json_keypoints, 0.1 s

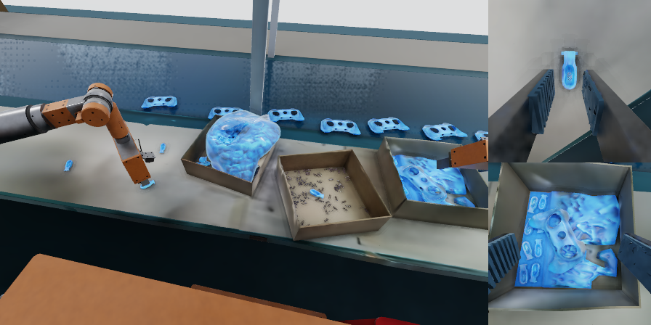R 550 -461 156, 54 1 -84, 7 -100 4, 88. L 426 399 41, 0 0 -100, -72 -69 0, 25. Base. Head 11 49. Camera 59 14 605, 65 13 -75, 20 -98 0
{"right": {"points": [485.2, -462.0, 257.3, 545.8, -407.2, 154.2, 553.7, -514.8, 158.1]}, "left": {"points": [426.2, 398.2, 161.4, 409.5, 383.1, 41.4, 442.1, 414.2, 41.4]}, "base": [0.0, 0.0, 0.000], "head": [0.200, 0.848]}

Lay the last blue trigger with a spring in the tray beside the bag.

{"right": {"points": [485.2, -462.4, 257.3, 545.8, -407.3, 154.3, 553.8, -514.9, 158.1]}, "left": {"points": [427.0, 397.5, 159.1, 411.4, 382.4, 39.0, 443.5, 413.0, 39.2]}, "head": [0.198, 0.845]}
